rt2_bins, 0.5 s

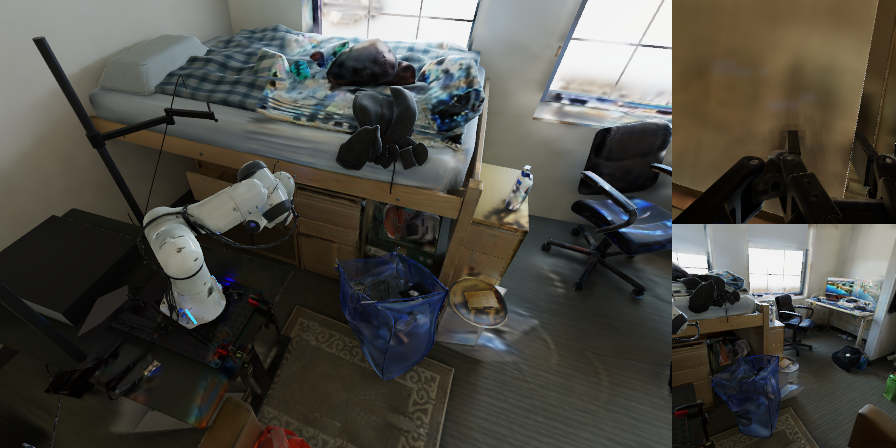R 728 142 675, 91 28 -32, 30 10 95, 43. Camera -462 -648 1799, 69 24 -69, 33 -94 0

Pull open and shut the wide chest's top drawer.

0 174 126 130 128 128 128 133
